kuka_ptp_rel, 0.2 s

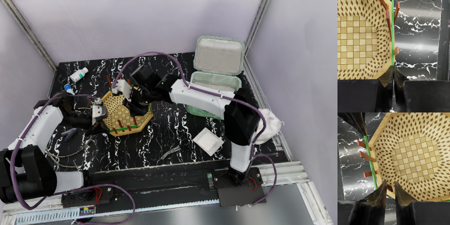R joints 50 105 89 -31 -25 -23, 257 104 176, 7 75 -66, 99 -11 -1, 13. L joints 4 74 51 -66 53 87, 211 210 133, 8 -79 -61, -99 -11 1, 2. Camera -179 -18 848, 53 -3 -85, -9 -100 -1

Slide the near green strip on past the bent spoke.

R: GRIP(12.8)
L: PTP_REL {A1 -1.40, A2 -0.34, A3 -0.21, A4 1.51, A5 -0.26, A6 -2.01}
L: GRIP(0.0)
